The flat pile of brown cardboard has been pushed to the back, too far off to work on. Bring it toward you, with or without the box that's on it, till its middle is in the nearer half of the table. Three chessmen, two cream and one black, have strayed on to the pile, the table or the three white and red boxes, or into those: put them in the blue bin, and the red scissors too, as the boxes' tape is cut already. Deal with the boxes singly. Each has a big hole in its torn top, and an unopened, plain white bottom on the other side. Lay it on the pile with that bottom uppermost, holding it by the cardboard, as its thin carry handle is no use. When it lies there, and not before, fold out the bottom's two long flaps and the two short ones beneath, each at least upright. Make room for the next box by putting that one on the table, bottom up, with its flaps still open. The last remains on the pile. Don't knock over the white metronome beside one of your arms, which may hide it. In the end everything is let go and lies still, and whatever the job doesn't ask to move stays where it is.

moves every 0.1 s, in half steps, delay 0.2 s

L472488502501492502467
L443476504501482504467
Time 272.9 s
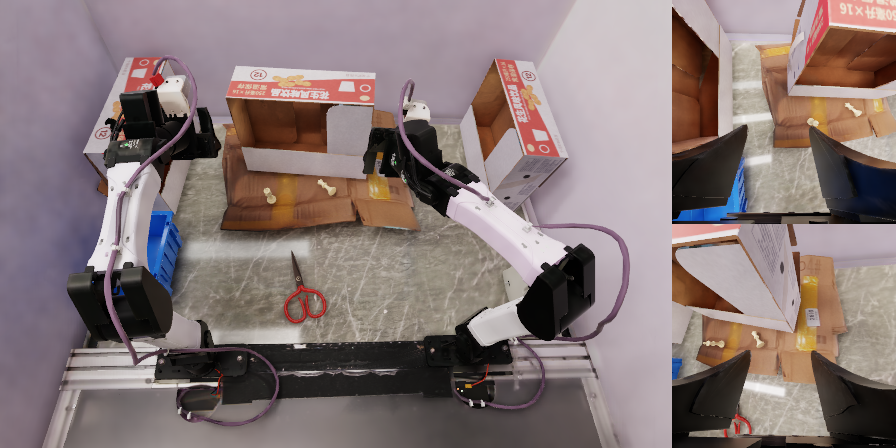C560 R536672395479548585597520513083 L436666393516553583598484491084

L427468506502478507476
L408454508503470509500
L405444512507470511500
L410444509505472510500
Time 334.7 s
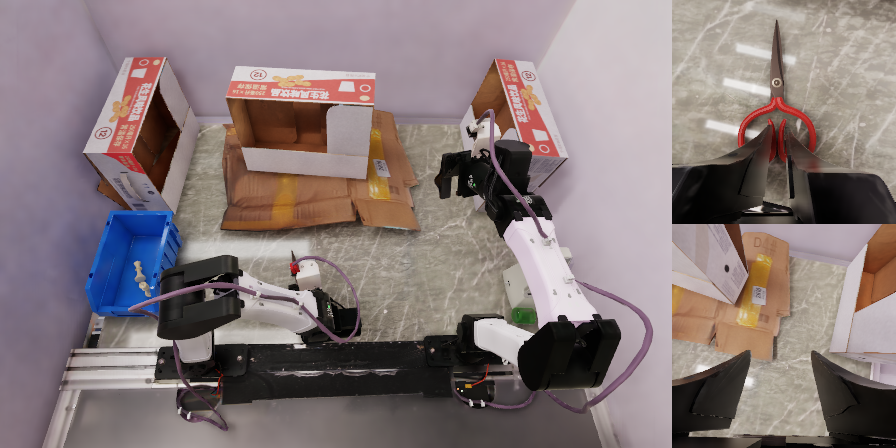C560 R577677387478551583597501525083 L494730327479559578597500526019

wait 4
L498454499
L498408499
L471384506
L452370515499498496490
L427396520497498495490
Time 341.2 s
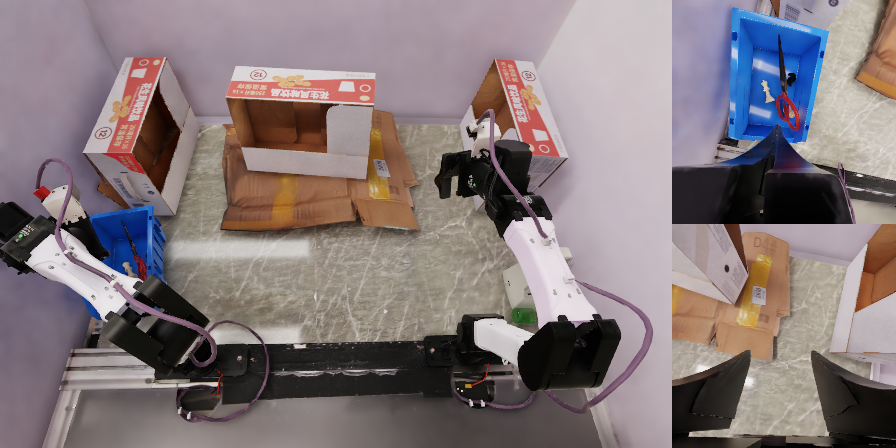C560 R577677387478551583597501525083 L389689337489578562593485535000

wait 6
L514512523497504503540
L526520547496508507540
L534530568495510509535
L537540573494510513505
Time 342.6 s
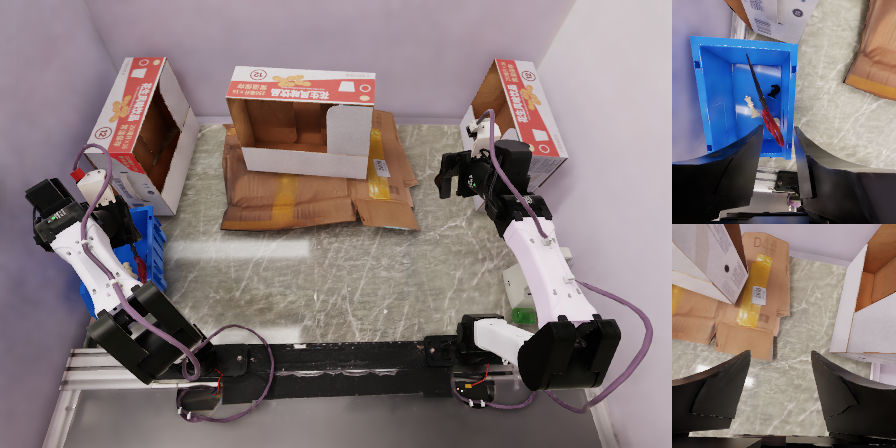C560 R577677387478551583597501525083 L398693349493579561596489524042

L504534543498496514500
L494536527499494512500
L490540514499492510500
L489548509498494508500
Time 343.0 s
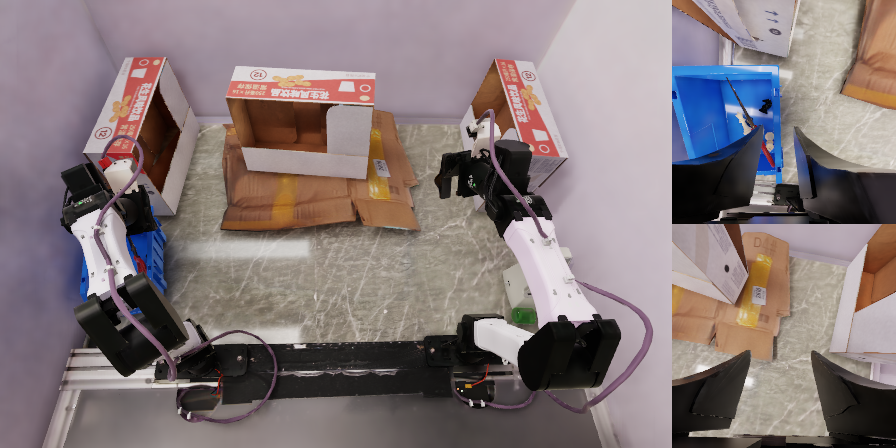C560 R577677387478551583597501525083 L402698358492579560598494520042

L493550508498496506500
L495542509498498506500
L496530507500498506500
L496524507500498506500
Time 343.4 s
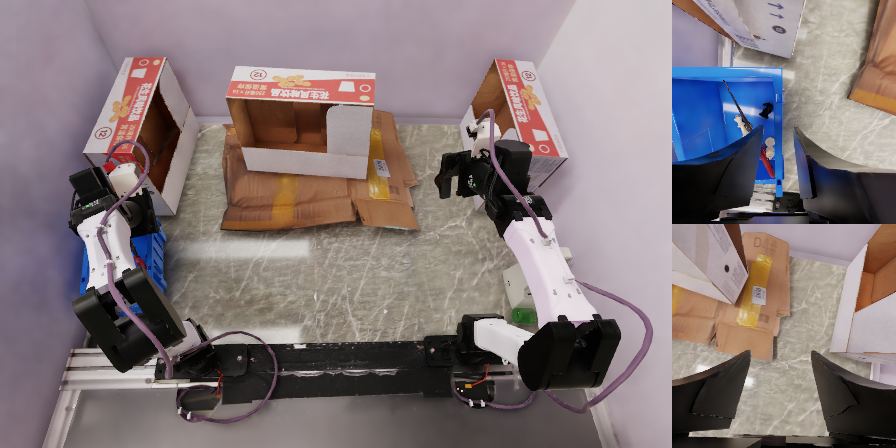C560 R577677387478551583597501525083 L401703359491580560597495522042

L496526505500498506500
L499530504498498506500
L499534502
L499532502
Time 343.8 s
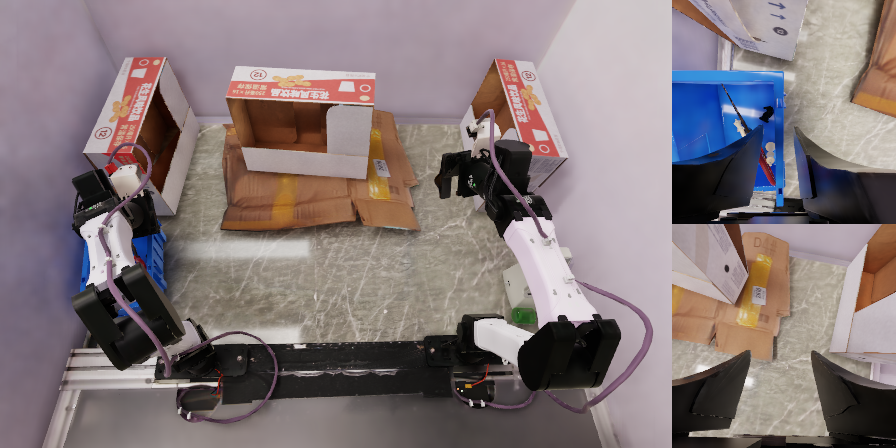C560 R577677387478551583597501525083 L400705360490579560597496522042

L499526502
L500520500
L500516500498498506460
L501514498499498504460
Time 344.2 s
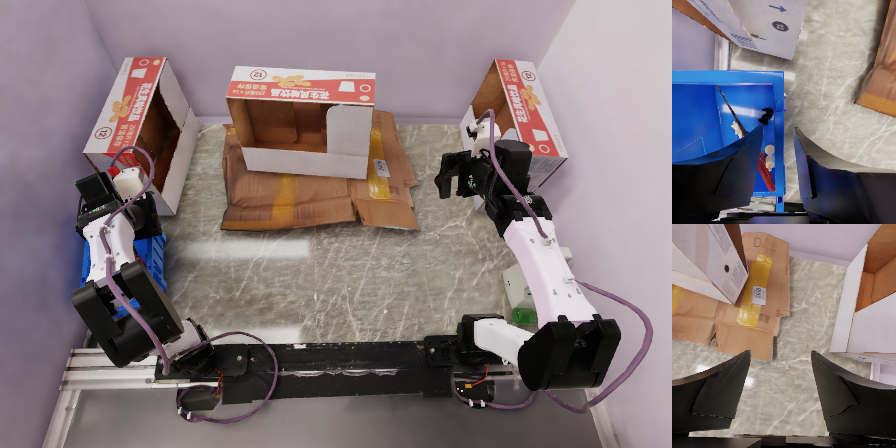C560 R577677387478551583597501525083 L400708361490579560597496522042

L501516496497498503471
L497516495496496505490
L497516495496496505489
L499516496497498503489
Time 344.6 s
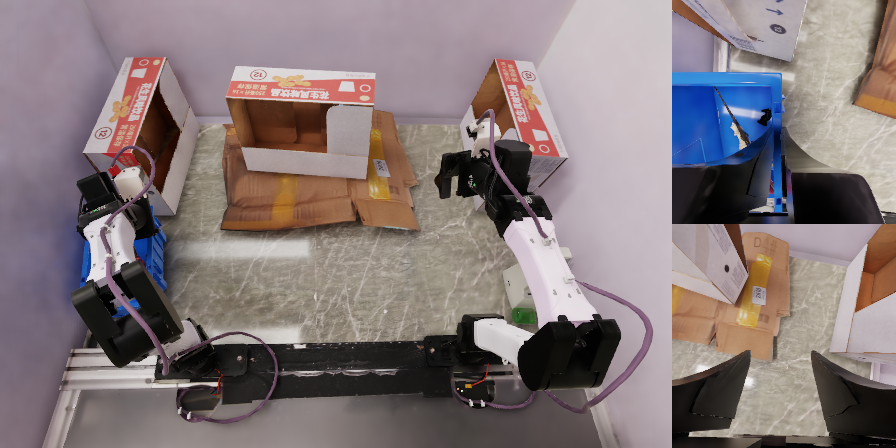C560 R577677387478551583597501525083 L401708361490579561598495522012

L499514496
L499516496
L499514496
L499514496
L499516496
L499514496
L499514496
L499514496
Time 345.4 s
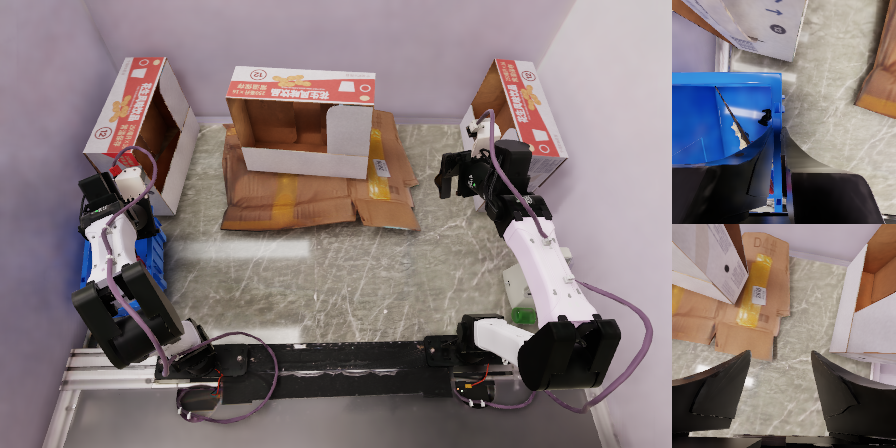C560 R577677387478551583597501525083 L401708361489578561598497522012

L499514496
L499514496
L499514496
L499514496
L499514496
L509510492498504501490
L516506488498508501490
L528504483498514501490
L535504479496520499490
L543504475494526498490
L547504474494528498490
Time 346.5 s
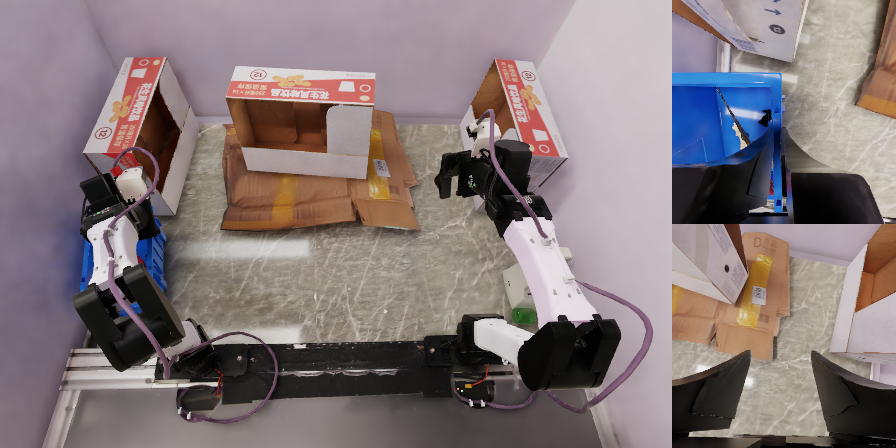C560 R577677387478551583597501525083 L401708361488578562598498521012

L545504474492526498490
L539504474493522496490
L536504475493520496490
L536504475493520496490
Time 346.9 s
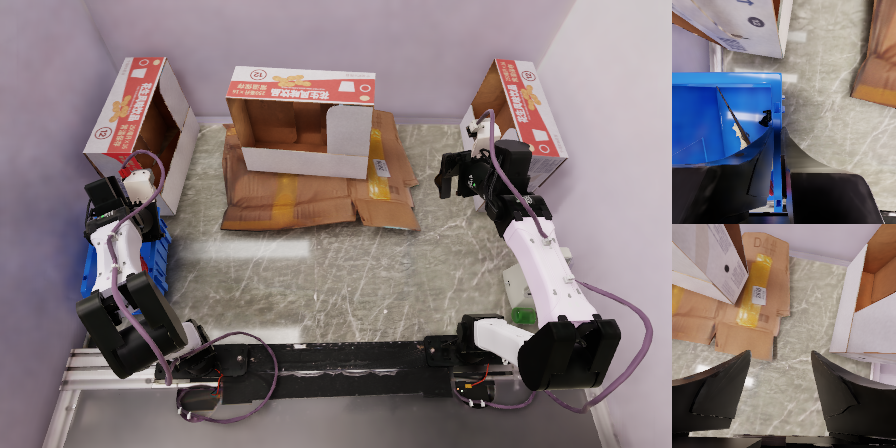C560 R577677387478551583597501525083 L404708360492577563599499513012

L539504474495520496490
L541504473493522496490
L536504475493518496490
L530502477493516496490
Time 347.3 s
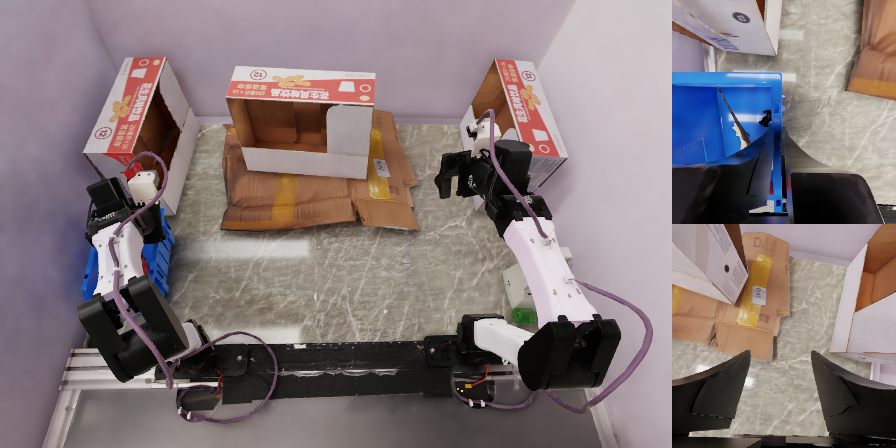C560 R577677387478551583597501525083 L406708359495577563600499508012

L527502481495512496490
L525502480495512496490
L522502482495510496490
L522502482495510496490
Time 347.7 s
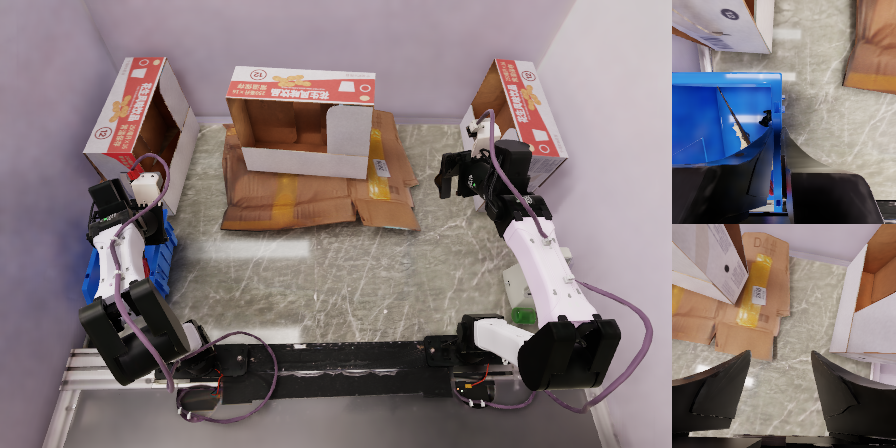C560 R577677387478551583597501525083 L408708358497578563600499505012

L519502485495508496490
L514502487495506496490
L509502492
L505502497
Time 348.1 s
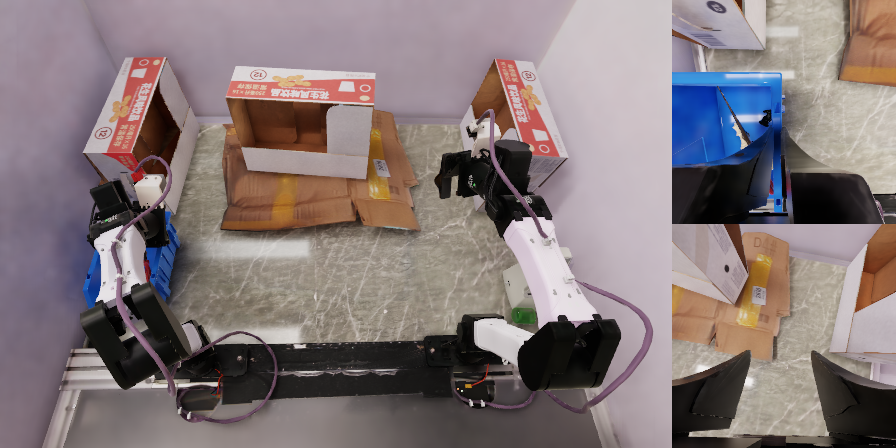C560 R577677387478551583597501525083 L410708356500578562600499502012

hold
hold
hold
R478512491506492487483 L502502499499498498530
R456524481514484475483 L500500500499498498530
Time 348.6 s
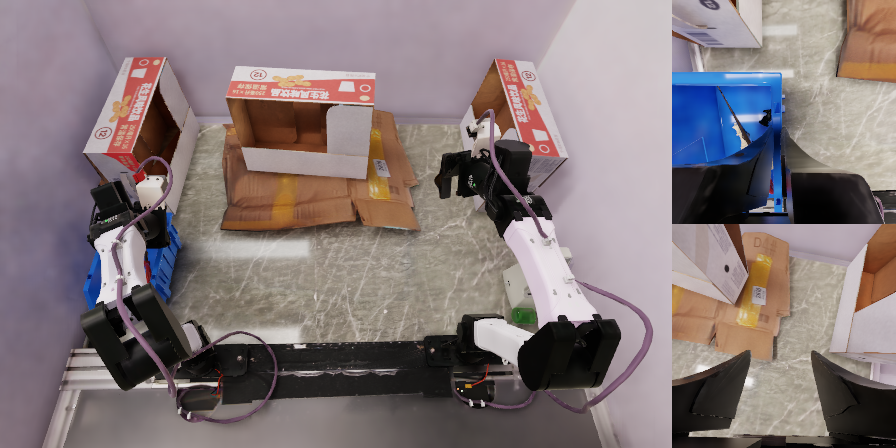C560 R577677387478551583597501525083 L410708356501579562600498500012

R439534474518478466487 L502470499501498498527
R438532469524476461500 L496434507506498502500
R461512484524484468500 L494420515509498505500
R467508490527486466500 L491396518513498506500
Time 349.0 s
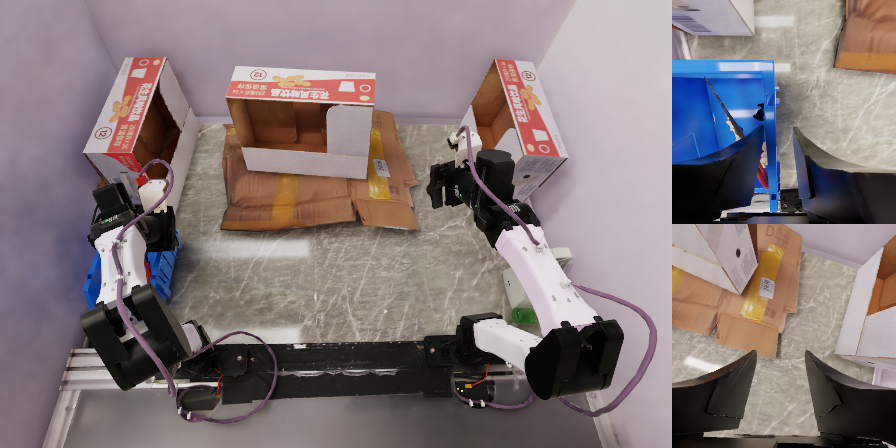C560 R569682383475551582594492534067 L412709353504582557600495500040

R465510490527486466500 L496392513513498506500
R468512488526486470500 L495406509509496505500
R461516484527484466500 L495430509509496505500
R456516485530484463500 L493458508509496505500
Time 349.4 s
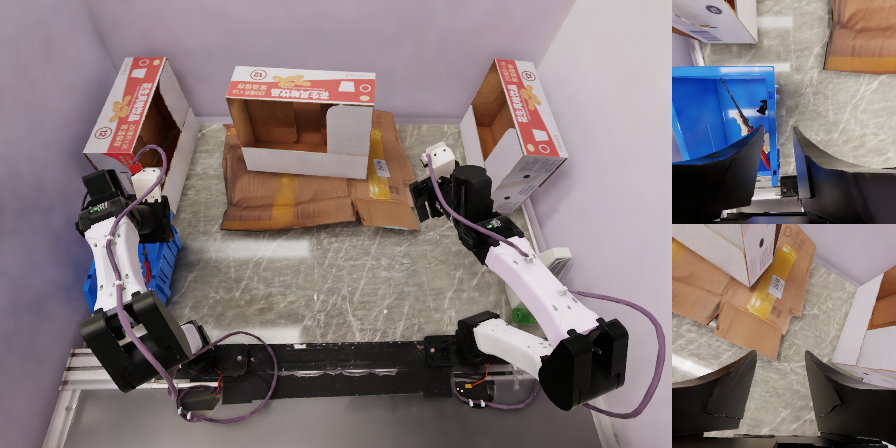C560 R561686380473548583587475543067 L412698353504582558600496499040

R443520481533478460500 L491474508507496504500
R440524478533478458500 L488474513511496505500
R444524484534480456500 L485472516513496506500
R443526487534480456500 L484470520515496506500
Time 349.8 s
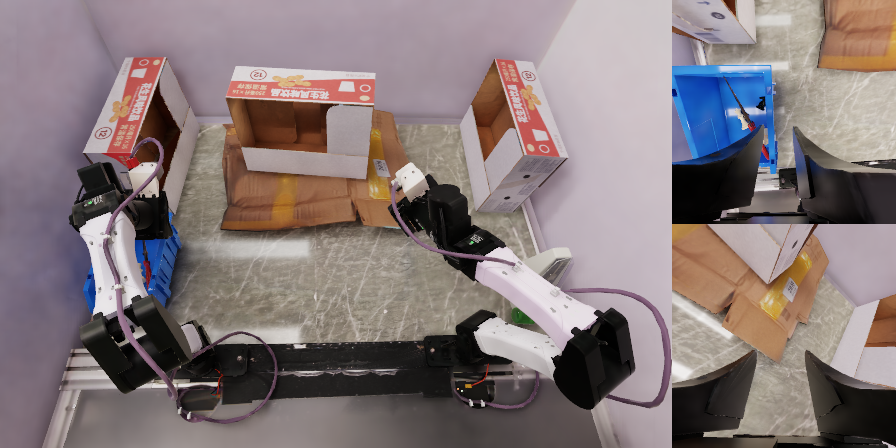C560 R551690376469544584575457551067 L414694352505583556600495499040

R443528489534480456500 L484472520515496506500
R443528489536480456500 L486474521513496506500
R442524491535480458500 L489484516509498505500
R440522493535478458500 L493492510
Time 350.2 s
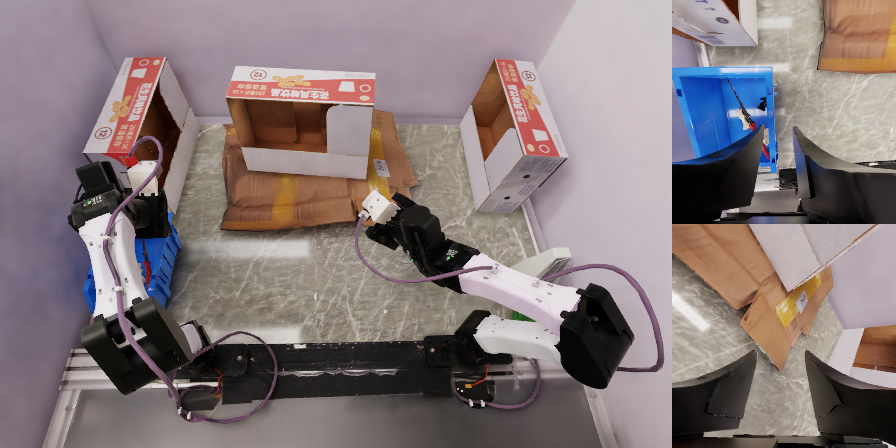C560 R540696372465541584555436554067 L413692353504581558600496499040

R438520496537478461500 L494500505
R437522496537478461500 L498502501
R435524500537476461500
R433522501537476461500
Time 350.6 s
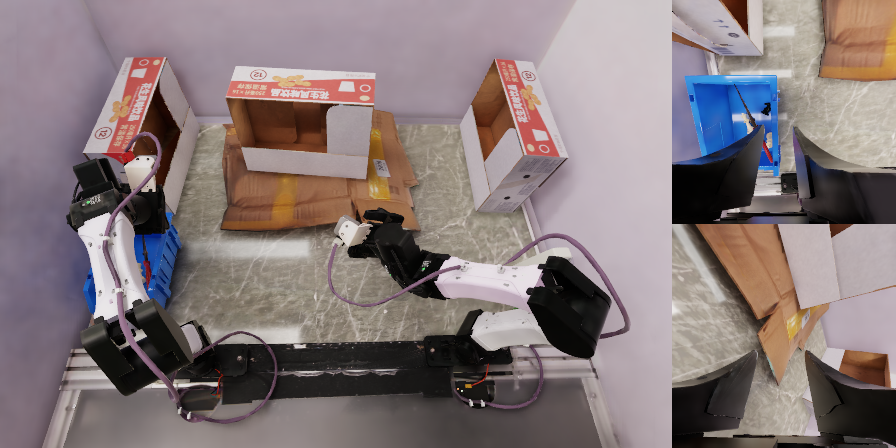C560 R529703370461538584532420551067 L412691355502579561600498500040

R437518509534476464500
R440510512532480470500 L499504498
R444496515530482476500
R454478514524488488500
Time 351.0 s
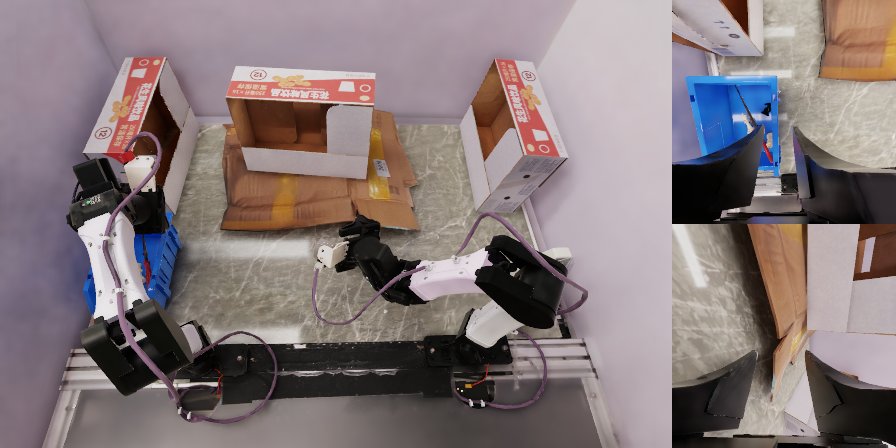C560 R520711369457538582506411544067 L412691355502579562600498500040

R459476511521490492500
R466480509519492493500 L499504498
R466490509517492492500
R469496506513492491500
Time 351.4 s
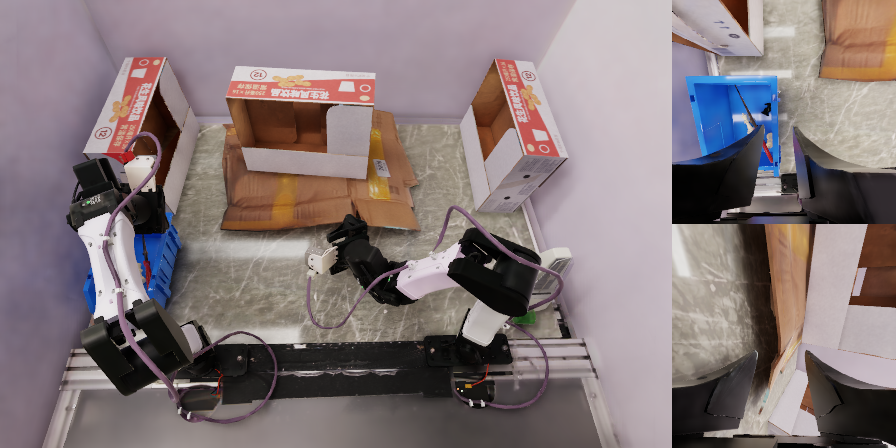C560 R514712371455535582494407536067 L412691355502579562600498500040

R472494504512492493500
R472488504512492493500
R470490504512492495500
R470494502510492495500
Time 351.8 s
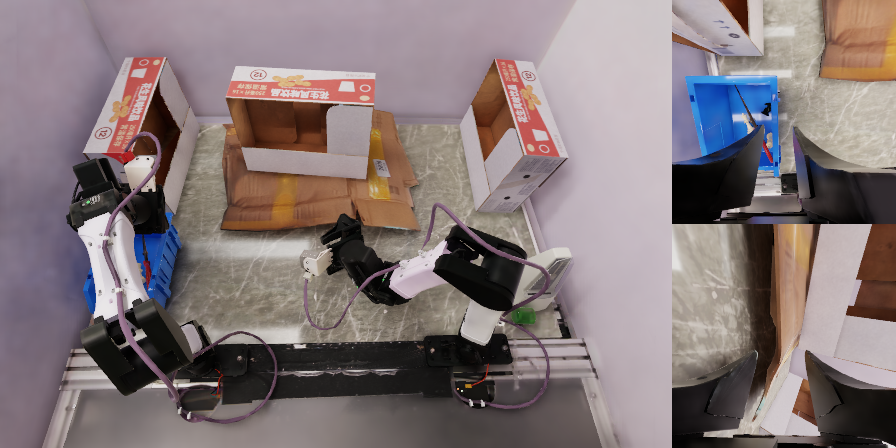C560 R511714372454534582488406532067 L412691355502579561600498500040

R475492501507494496500
R480490498506494500500
R484488497506496502500
R487490496
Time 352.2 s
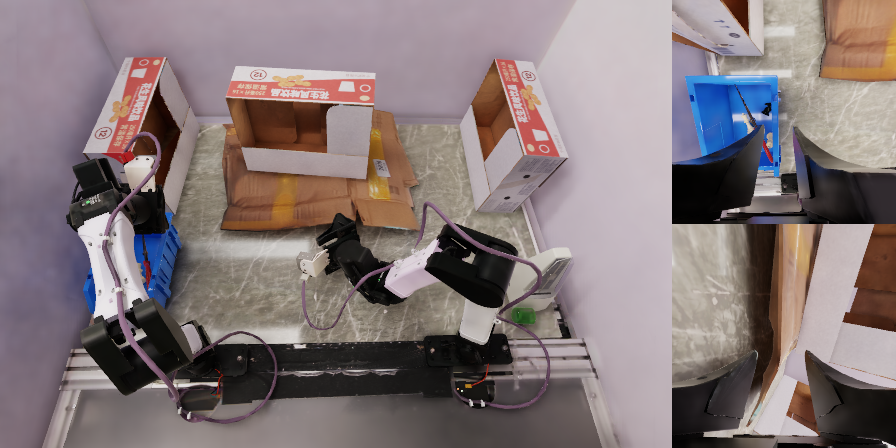C560 R509714373453533582484406529067 L412691355502579561600497500040

R487492496
R487494496
R488494497
R492494500
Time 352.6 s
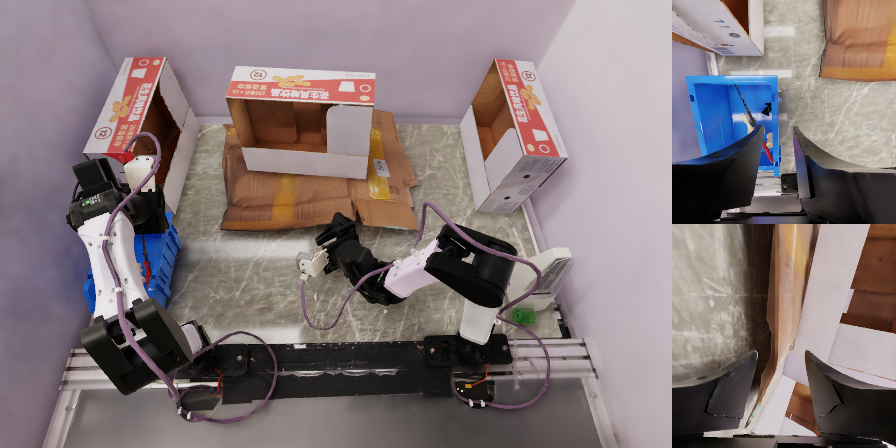C560 R508714373452532582483405528067 L412691355502579561600497500040

R498494501
hold
hold
hold
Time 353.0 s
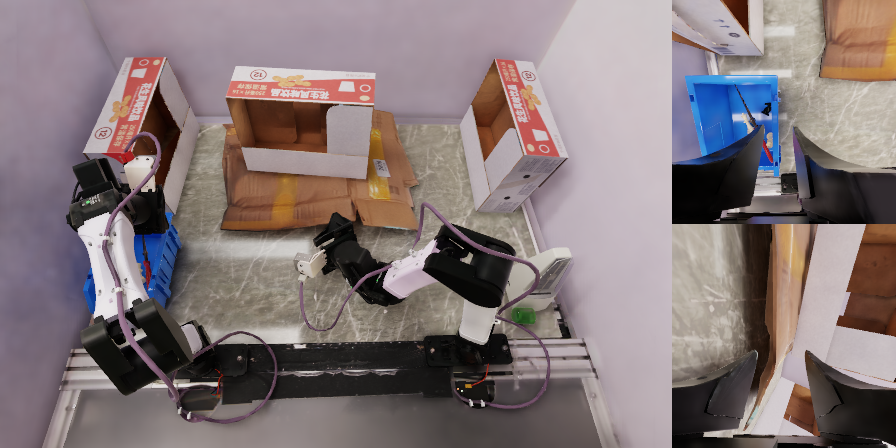C560 R507713372451531582484405527067 L412691355502579561600497500040

hold
R487510523
R475516541
R475518543
R481518544
R484514539
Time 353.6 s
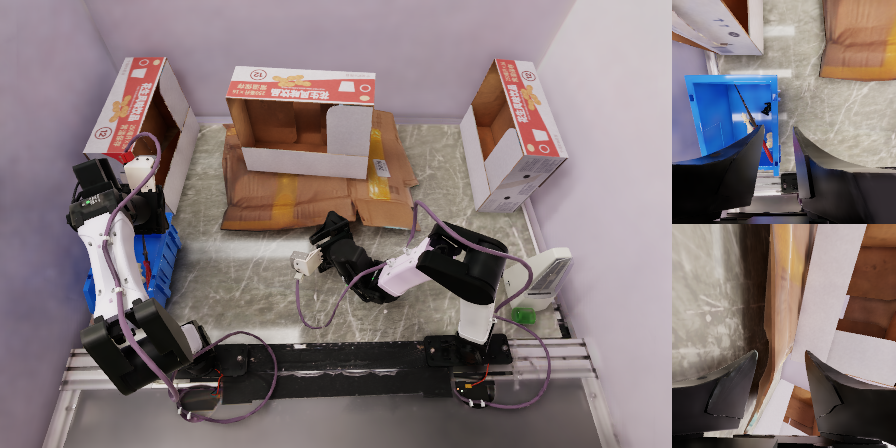C560 R504714375451531582484405526067 L412691355502579561600497500040

R480510538500500500500
R486508527
R489508522
R494510519
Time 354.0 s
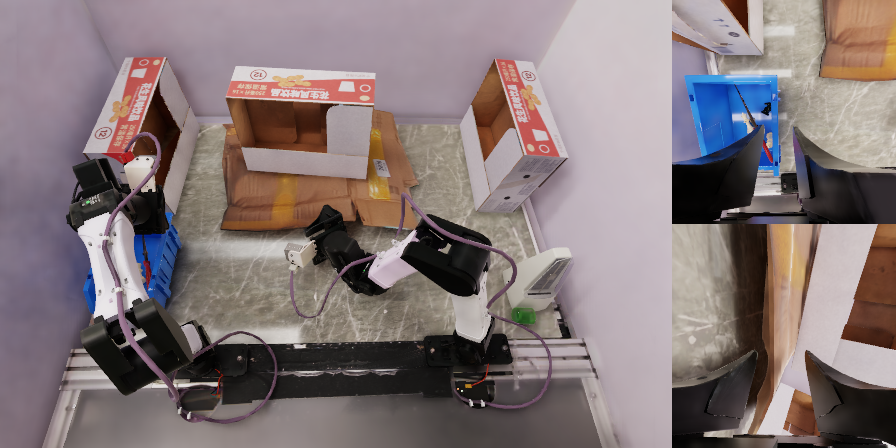C560 R500716381452531582484405526067 L412691355502579561600497500040

R493512523
R495514524
R496512522
R494510521
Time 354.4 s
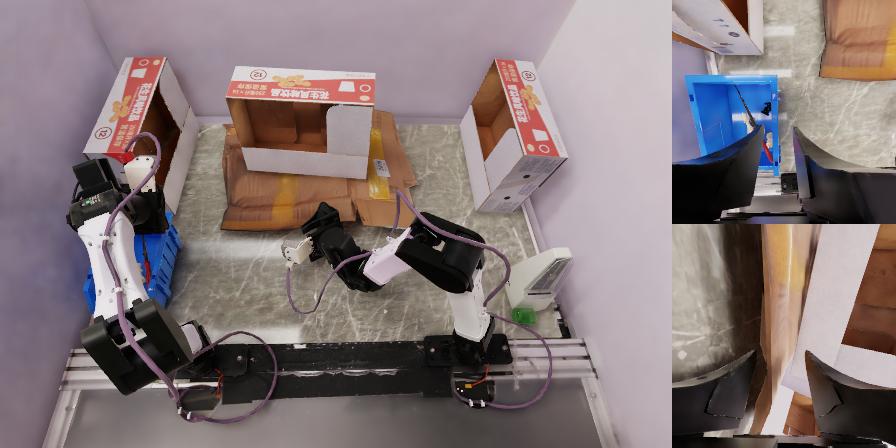C560 R499717383452530583484405526067 L412691355502579561600497500040

R495510517
R499508512
R503508509
R504506507496498499460
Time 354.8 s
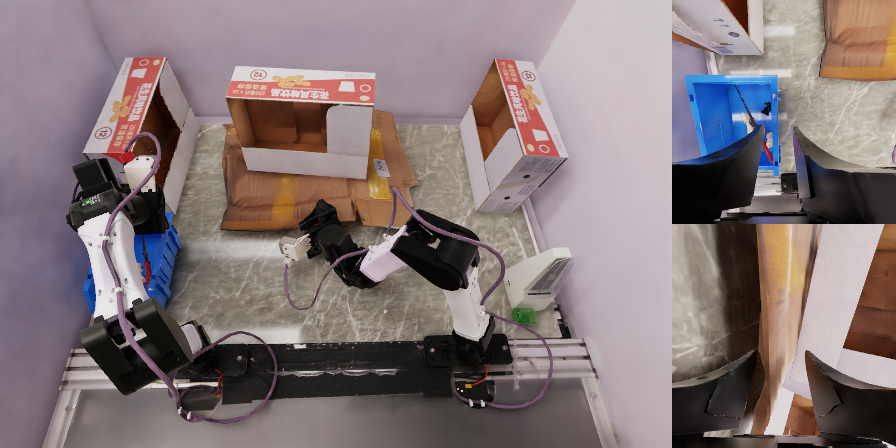C560 R497718385453530583484405526067 L412691355502579561600497500040

R504506507496498499460
R504506507498500499460
R505504506498500501465
R505504506498500501467
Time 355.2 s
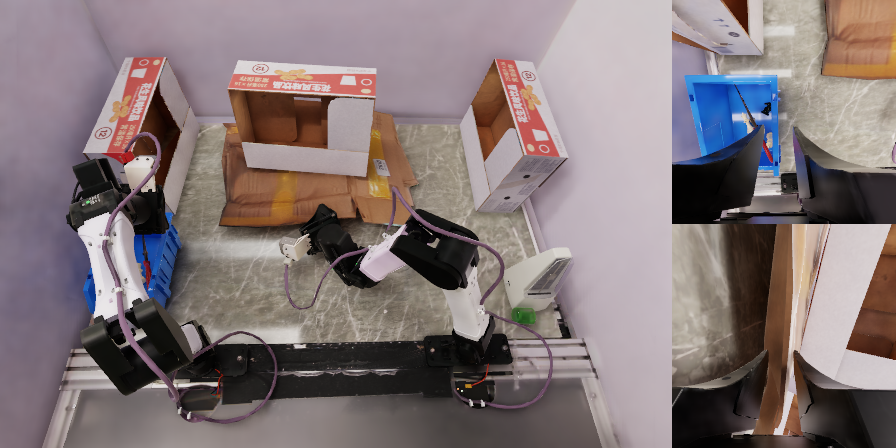C560 R497718386452531582483405526035 L412691355502579561600497500040

R505502506498500501467
R503502503498502499467
hold
hold
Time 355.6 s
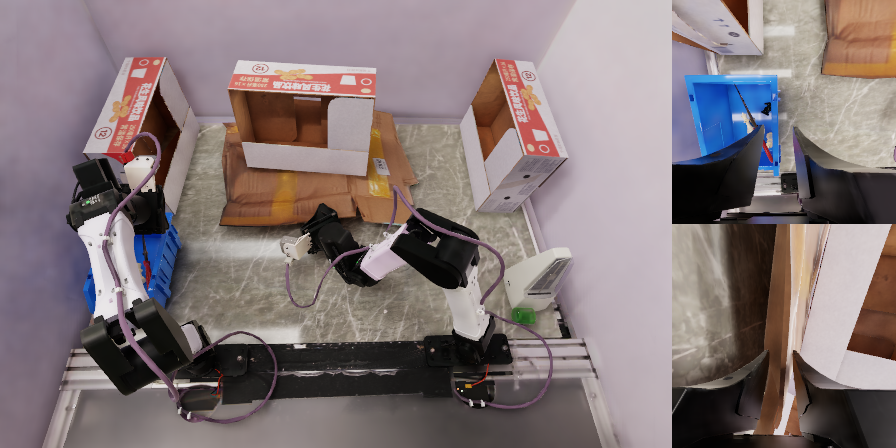C560 R497719386451531582483405526034 L412691355502579561600497500040

hold
hold
R504502478
R507500461
R511502434
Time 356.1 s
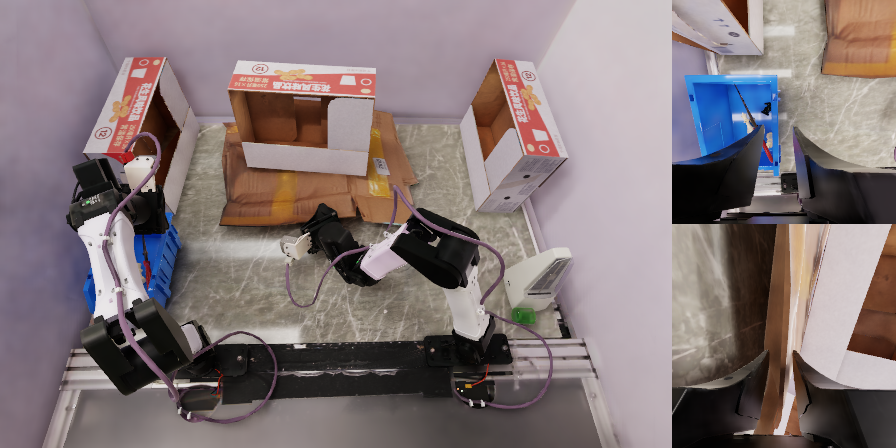C560 R497719386451531582483405527034 L412691355502579561600497500040

R516500411
R517494394
R516486390
R514486423
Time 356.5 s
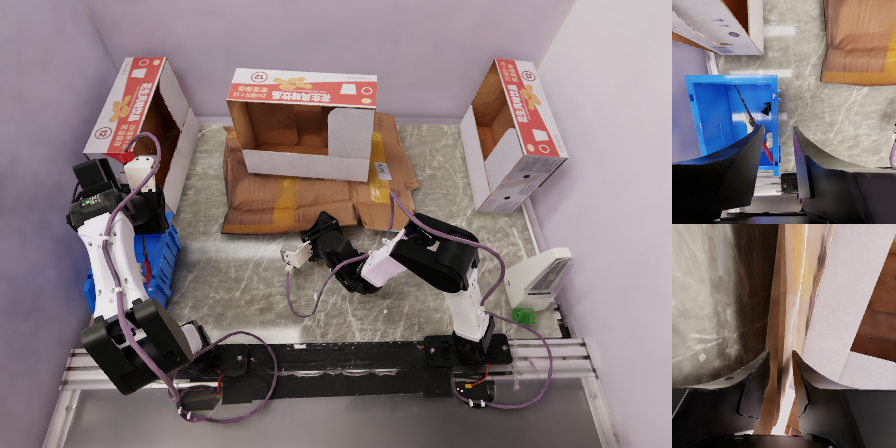C560 R498721380453533582482406528032 L412691355502579561600497500040

R516486432503504505490
R516486438503504505490
R519486435
R516486446
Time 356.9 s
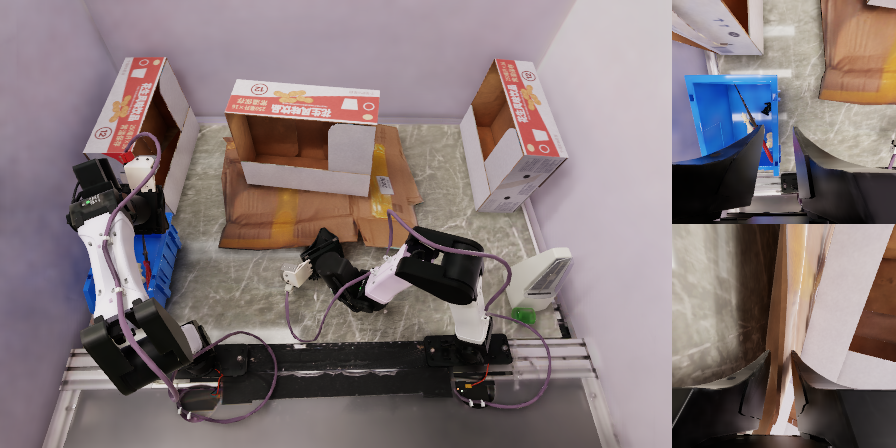C560 R499720368453533582482406528030 L412691355502579561600497500040

R515486455
R516486461
R518486459
R518488461
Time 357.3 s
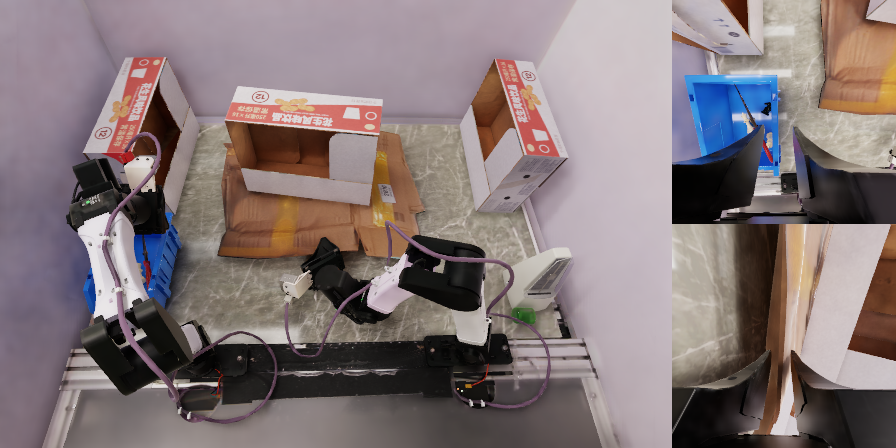C560 R499720362453532582483405527029 L412691355502579561600497500040

R517488465
R516488467
R516488467
R516488467
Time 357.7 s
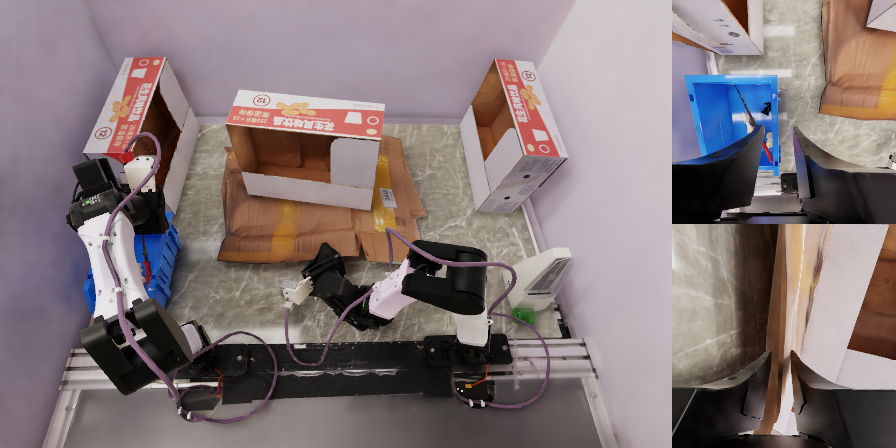C560 R500720358453532582483405527028 L412691355502579561600497500040

R514488473
R514490479
R513490483
R513490485
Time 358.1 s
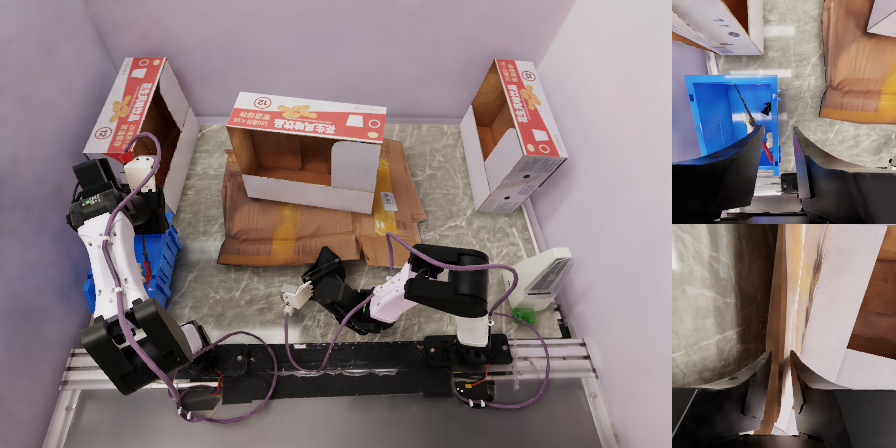C560 R500720355453532582484405527028 L412691355502579561600497500040

R513490485
R515490486
R512492487
R508492494
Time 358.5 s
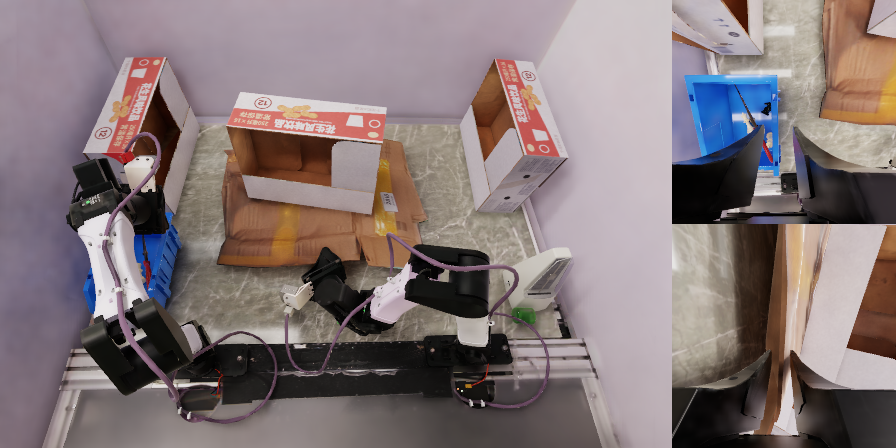C560 R500719355453532582484405527028 L412691355502579561600497500040

R504494499
R503496503
R503496503
R501498502
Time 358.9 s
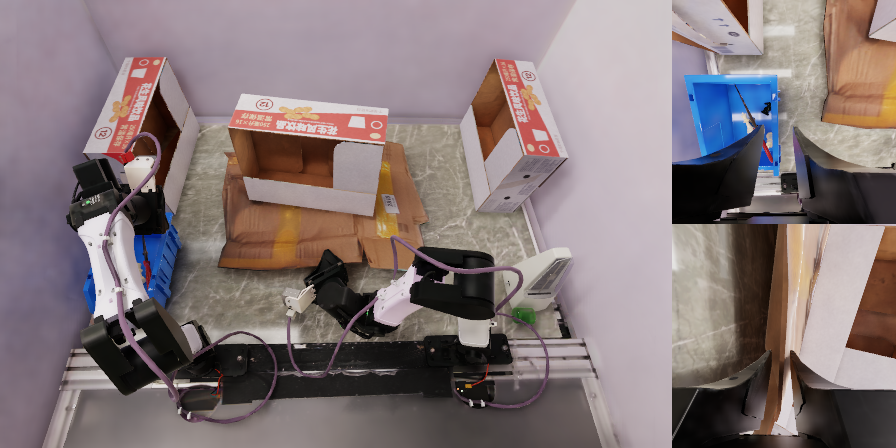C560 R501719353453531582484405527027 L412691355502579561600497500040

R501498502
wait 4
R504498478
R507498454
R511500428
R512502410
R513506406
R517508407
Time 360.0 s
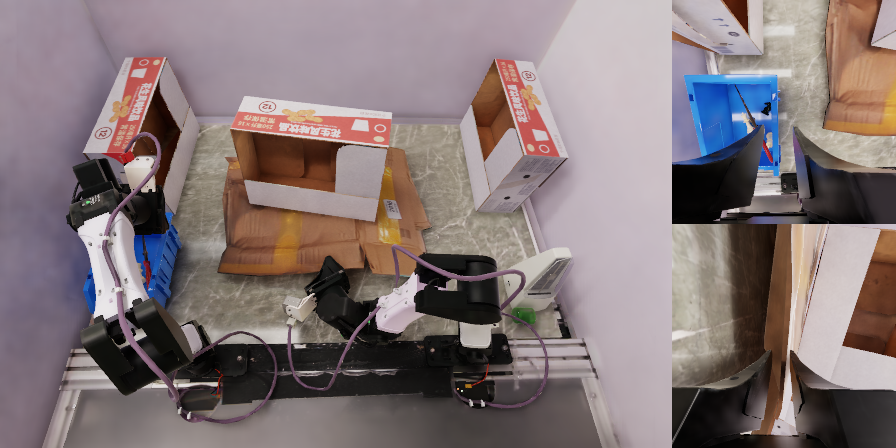C560 R502717346453530583483404525026 L412691355502579561600497500040

R521510414
R521510427496506499490
R518508441496506499490
R511506464496506499490
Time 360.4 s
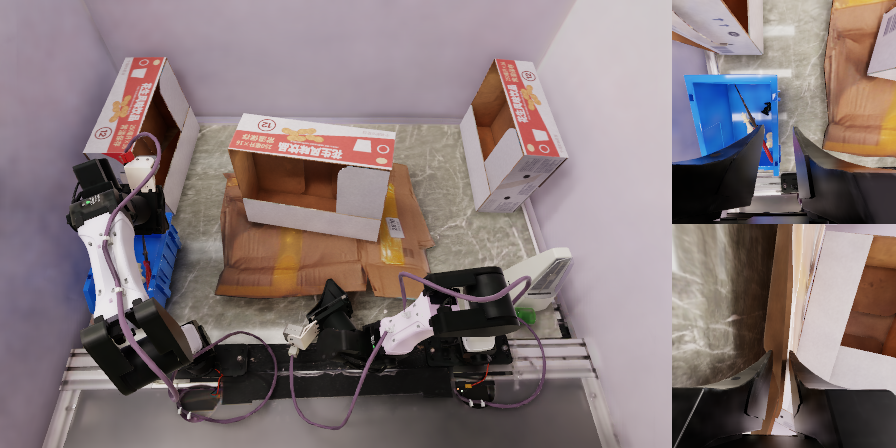C560 R504717332451529582483404524024 L412691355502579561600497500040

R507504471496506501490
R506502473496506501490
R504502472
R502500471
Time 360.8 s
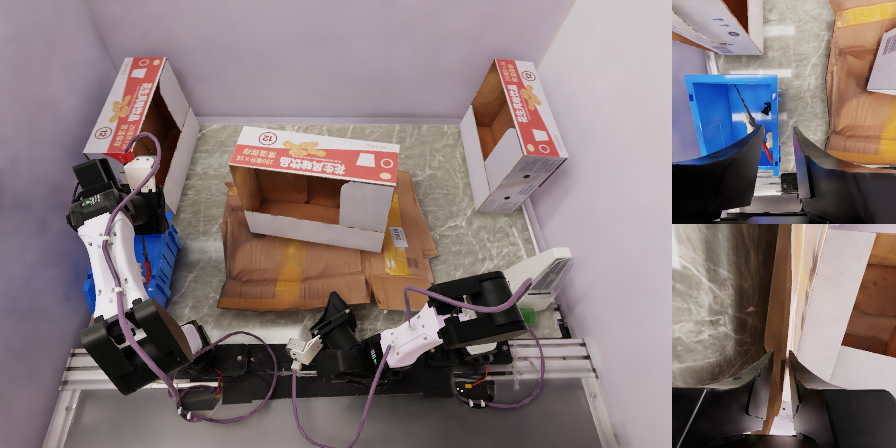C560 R506718325452530582482405525023 L412691355502579561600497500040

R501500475
R500500477
R500500477
R500500477
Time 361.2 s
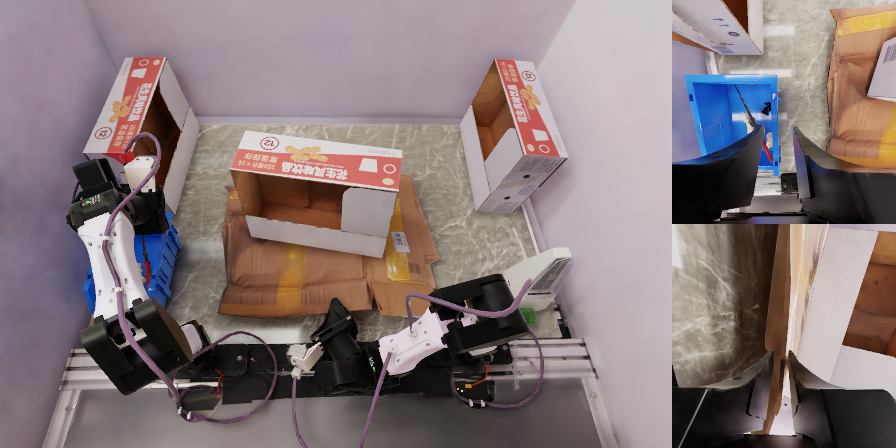C560 R506718322453530583483405525022 L412691355502579561600497500040

R499500481
R498500487
R496500493
R495500494
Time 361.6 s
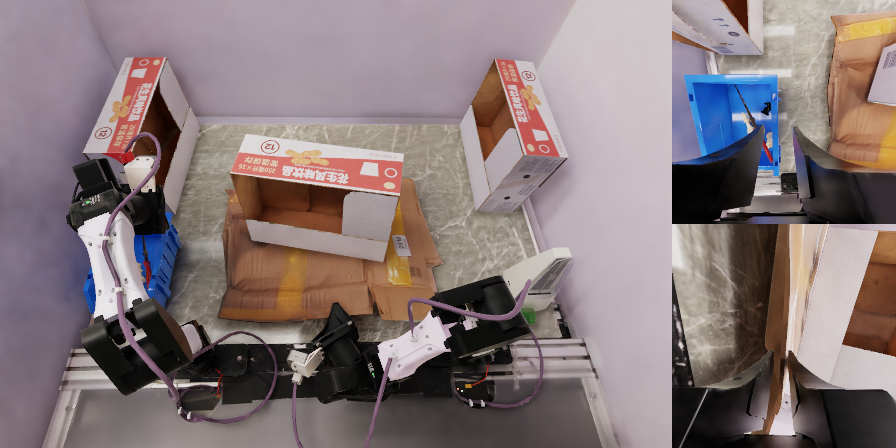C560 R507718319453530583483405525022 L412691355502579561600497500040

R495500494
R495500494
R497502495
R497502497
